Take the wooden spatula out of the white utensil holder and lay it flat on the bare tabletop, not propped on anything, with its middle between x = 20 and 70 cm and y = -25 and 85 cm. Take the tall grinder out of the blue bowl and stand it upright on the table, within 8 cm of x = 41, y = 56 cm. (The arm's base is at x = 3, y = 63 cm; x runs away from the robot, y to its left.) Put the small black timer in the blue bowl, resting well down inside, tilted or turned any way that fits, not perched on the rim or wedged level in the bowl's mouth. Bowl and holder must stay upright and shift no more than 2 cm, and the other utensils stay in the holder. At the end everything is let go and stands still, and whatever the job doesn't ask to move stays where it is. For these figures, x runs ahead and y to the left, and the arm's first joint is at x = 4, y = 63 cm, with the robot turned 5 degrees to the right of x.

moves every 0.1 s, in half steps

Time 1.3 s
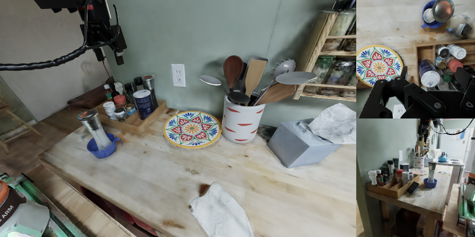C536 R444527370495600506413493549088e374448271

R479516487497524500500
R459530472497548500500
R433548457496572498500
R416556442496588495500
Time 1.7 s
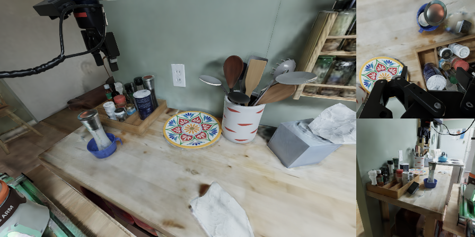C536 R440532367495600503427494568088e372449270

R407560434498598494500
R403560429498604494500
R405560428499604493500
R409562430499604493500
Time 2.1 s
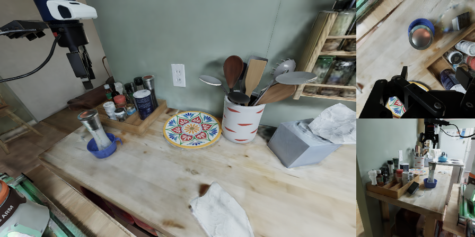C536 R425541359496600499468500595088e360453263

R428552440501588492500
R445542452501570492500
R469524469505546493500
R485512481506528495500
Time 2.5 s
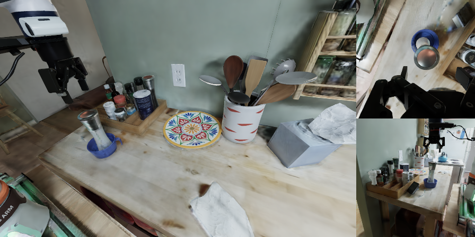C536 R417547352499600498499502600088e350458257

R495506491506516498500
R499504498506510498500
R500504500504506499500
R498504501504506499500
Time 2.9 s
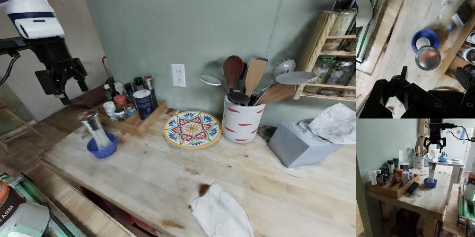C536 R417547352499600499504501600088e348460256

hold
hold
hold
hold
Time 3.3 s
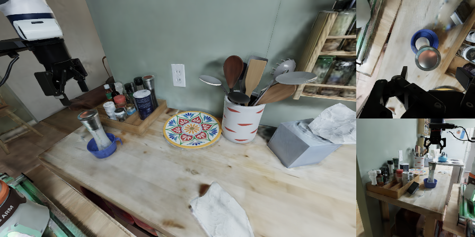C536 R417547352500600500505500600088e347460256

hold
hold
hold
hold
R501534504
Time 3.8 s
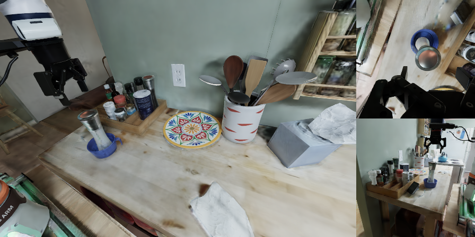C536 R417547352500600501505499600088e347461255

R502570506
R501604504
R498624501
R498606501
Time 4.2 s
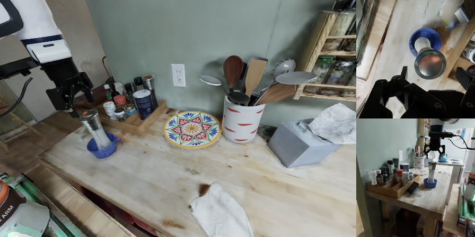C536 R417561352501600502506498600088e348459258

R497582503
R495550507
R495528509
R494514508498496501460
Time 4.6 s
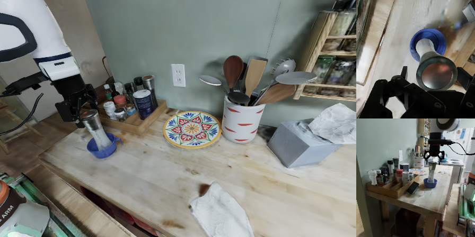C536 R418569351501600501507499600086e351456262

R494508508498496501460
R495506507498496501460
R495504507498496501460
R494504505498496501460
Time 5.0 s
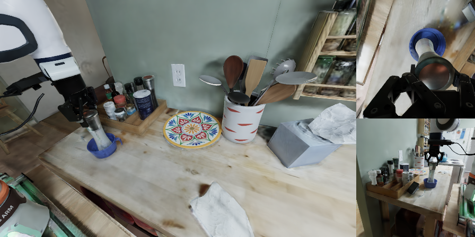C536 R418569352501600501506499600061e352456262

R494506505498496501460
R494506505500496503460
R494506505498498504460
R495506504
R495506504
R494506502
R494506502
R494506502
R494506502
R494506502
R494504502
R494506502
R494504502
R494504502
R494504502
R494462502
R494418502
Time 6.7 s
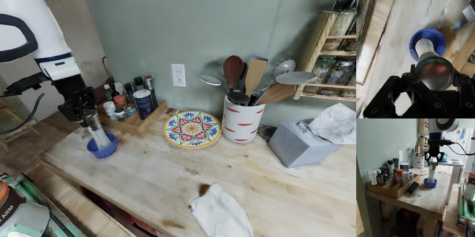C536 R417568352500600500506500600061e351456262

R497366503
R505320506
R536342509
R565382506
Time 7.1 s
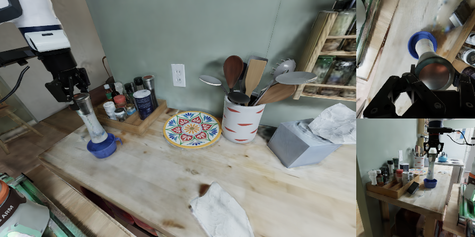C536 R417551355498600501506499600061e349458259

R596432504
R616466503
R628482511494496499490
R636488520494496499490
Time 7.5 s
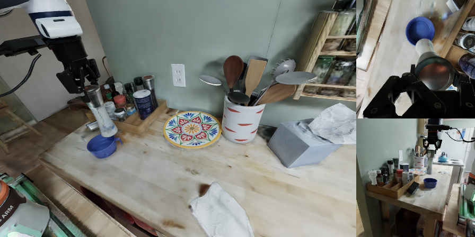C536 R429548355499600502507498600061e353455265

R634504524
R631516524
R606544519
R583564512
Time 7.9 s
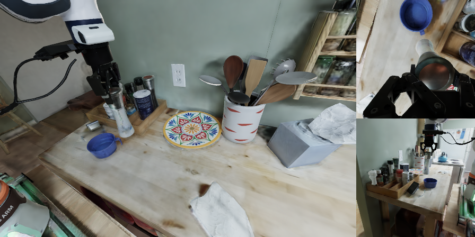C536 R444554359499600501507499600061e365449276

R555570504
R538566499497496497490
R529546494499496496490
R524530491498496494490
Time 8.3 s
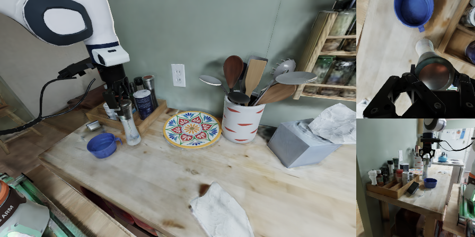C536 R447566360497600500507500600061e373447284

R521516491499494493490
R521508491499494493490
R516504492499494493490
R513500494499496493490
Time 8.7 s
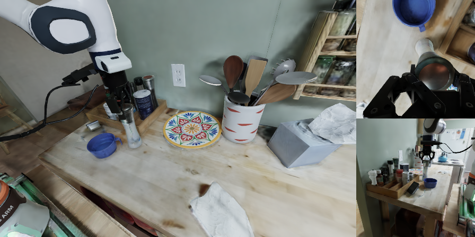C536 R447570360497600500507500600061e375447285

R509504495499496493490
R506508495499496493490
R506508495501496494527
R506508495499496496527
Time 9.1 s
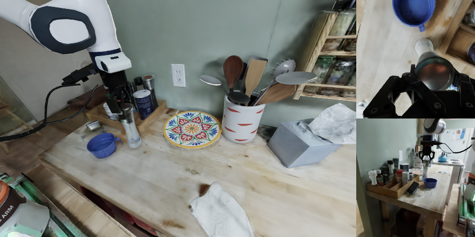C536 R447570360498600501507500600065e375447285

R506508495499496496527
R505506493499496496520
R508500494499496496511
R508496494
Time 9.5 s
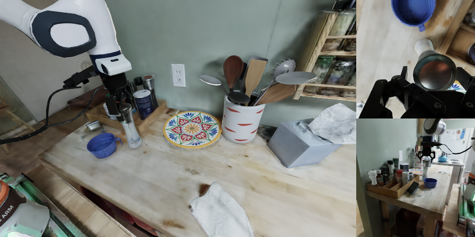C536 R447571361499600501506499600088e375447286

R506496492
R505496493
R503496495
R503496495
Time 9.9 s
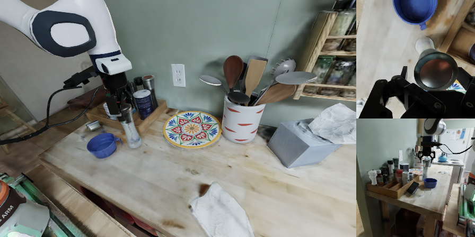C536 R448571360500600500505500600088e375447286

R502496496
R500496497
R500496497
hold
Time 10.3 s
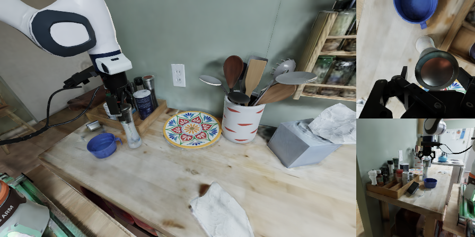C536 R448571360500600500505500600088e375447285

hold
hold
hold
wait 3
R500460500
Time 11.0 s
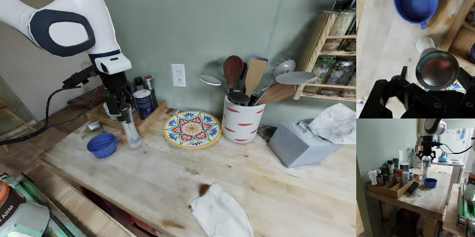C536 R448571360500600500505500600088e374447284

R498418501
R467396507503514510500
R436388516509528521500
R388430530518550534500
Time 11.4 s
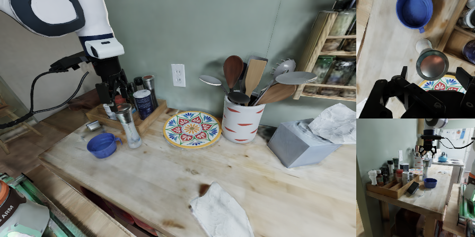C536 R443559360496600503511498599088e369448279

R352472541522566546500
R338522542525576552494
R336556539524580555494
R345582535524582555488
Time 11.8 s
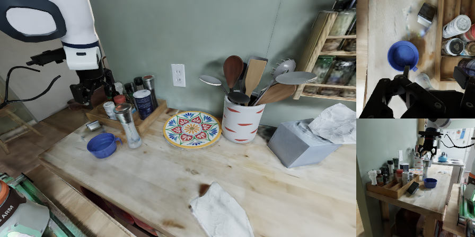C536 R420561367474594520545493589080e364450272

R355598534524582555493
R373606535520572546491
R390610536515562537500
R424596537506540523500
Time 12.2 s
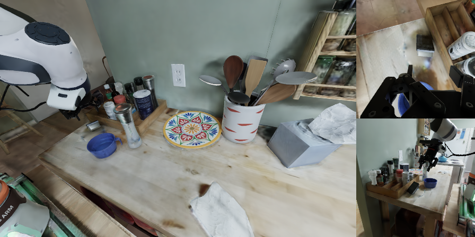C536 R400575372464583542572497569070e367450270

R452584539500524513500
R481558534498512507500
R497536528498508504500
R504518527500506503500
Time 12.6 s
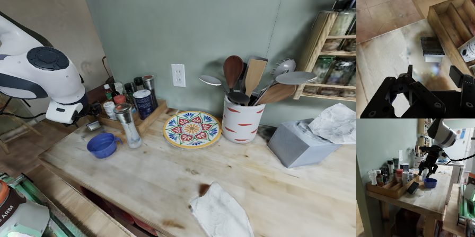C536 R395584373464582544576499565070e374448276

R507506528
R506502526
R505500525
R502502519
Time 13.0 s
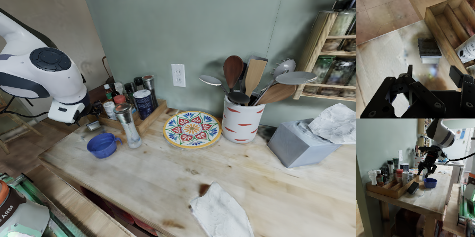C536 R396584375464582545577499563070e375447278

R500504513
R499504506
hold
hold
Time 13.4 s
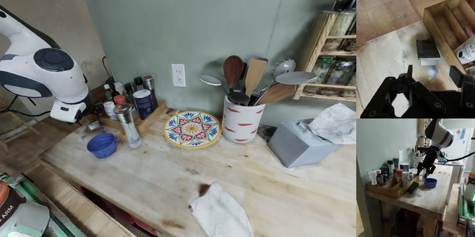C536 R396584376464582545578500563070e376447280

hold
hold
hold
hold
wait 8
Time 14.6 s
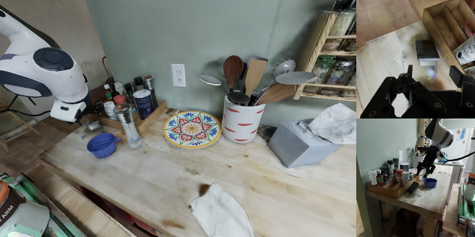C536 R396584377464582545578499563070e376447280

R499502496
R499502496
R499502496
hold
hold
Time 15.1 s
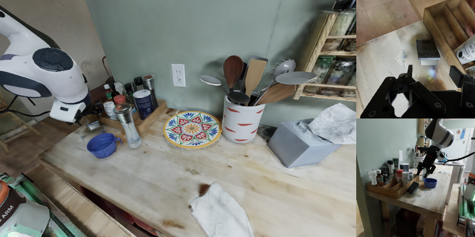C536 R396584376464582545578500563070e376447280

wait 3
R491524515498496501500
R484546528498490501500
R476566537497490500500
R474580547497492500500
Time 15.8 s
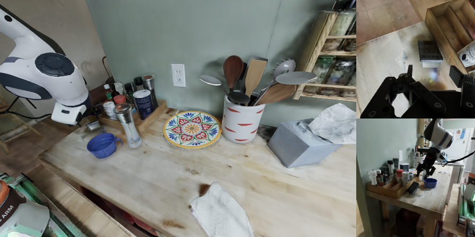C536 R394587377463581546576498565070e377447285

R475578549494496499500
R477574545494496499500
R485560538494498499500
R491546533
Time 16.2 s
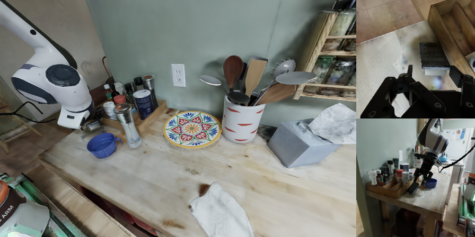C536 R390595381462581544576499566070e382448297

R498532525497498500460
R498524520497498500460
R498518517497498500460
R499514514499500498460
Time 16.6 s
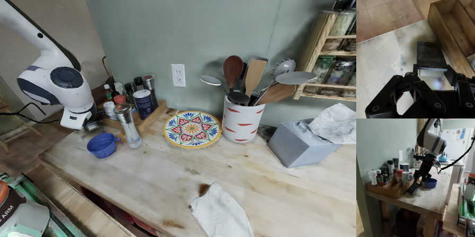C536 R390597382462581544575500566053e384448300

R499514514499500498460
R500514513499500498460
R499514511496498498460
R501514507
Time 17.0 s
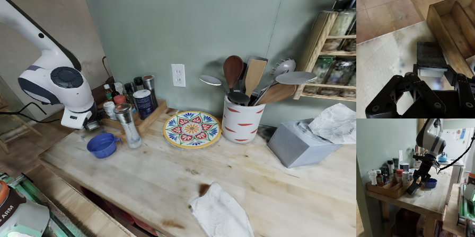C536 R390597384462581544575499566053e384448301

R501514504
R502514499
R502514496
R502514496
R502514496
R502514496
R502514496
R502514496
R502514496
R502514496
R502514496
R502484490
R504454486
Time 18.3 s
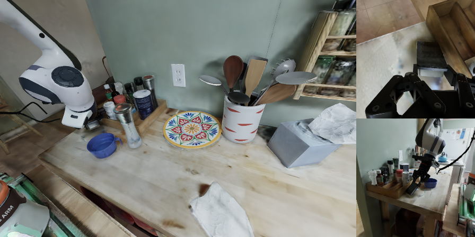C536 R390597385462582544575499566053e384448301

R509434480486496486490
R514416476476494471490
R515406467468492454490
R512404461461490444490
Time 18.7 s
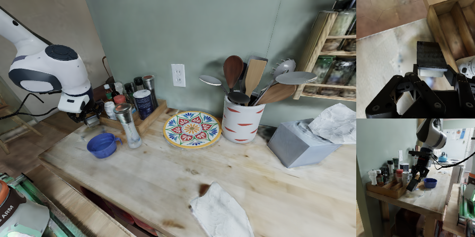C536 R391588385470591531570499571053e378447292

R520408452458490436490
R533416442454490432490e365522396
R545426435450492430490
R553430436452494428490
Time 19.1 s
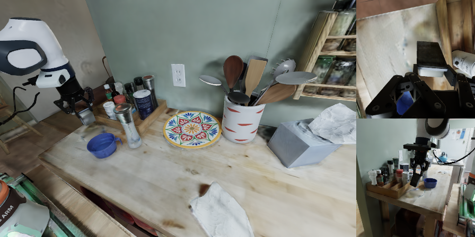C536 R391578381498600509560494580053e364449280

R562436434450494427490
R567440430449494425490
R578450415445492421490
R586456400443490415490
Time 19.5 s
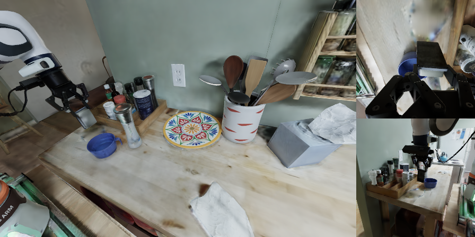C536 R397572372532594486551496586053e352452279

R588468399443488412490
R585474402442486411490
R573494425460492432490
R561512445476498455490
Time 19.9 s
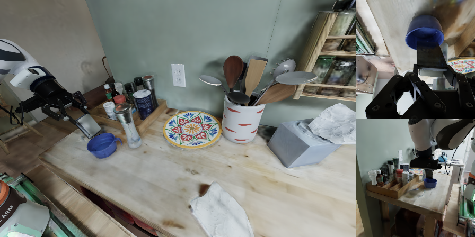C536 R404572360564570470541501591053e345455283

R547510466490504475490
R541502474494506484490
R534496482497506487490
R531492487498504488490
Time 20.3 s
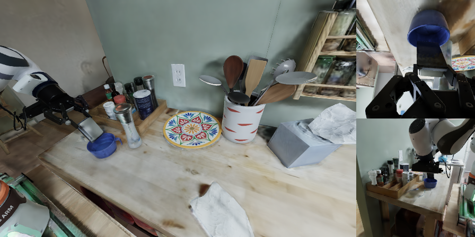C536 R406574357567567467542502591053e344455285

R530490489498504488490
R530490489498502488490
R524492488498502491490
R517494489498502494490
